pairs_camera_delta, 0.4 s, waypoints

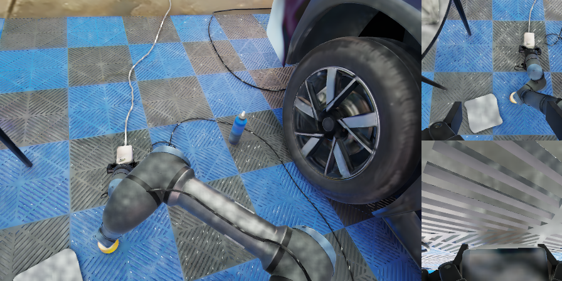R -417 104 1222, -24 -28 93, -97 6 -23, 73. L -424 23 356, -25 18 95, 94 -18 29, 88. Camera 1110, 15 -60 -78

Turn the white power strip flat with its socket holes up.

R: position x=+0 y=+4 z=+4 rotation rx=-1.0 ry=-0.1 rz=-0.2 grip=-41
